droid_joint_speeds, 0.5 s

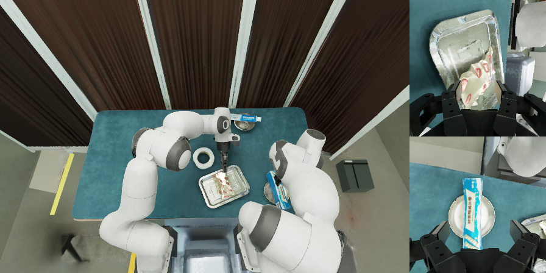R joints -31 -29 -2 -165 -5 120 97, 212 -399 173, -26 10 -96, -13 98 14, 85. L joints -20 42 -17 -98 -17 97 16, 340 -121 70, -77 -1 -64, -64 0 77, 49. Camera -91 -10 1191, 49 -1 -87, -4 -100 -1

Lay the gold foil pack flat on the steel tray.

[0.00, 0.00, 0.00, 0.00, 0.00, 0.01, 0.00, 0.00, 0.03, 0.01, 0.01, 0.30, 0.03, -0.29, -0.05, 0.36]
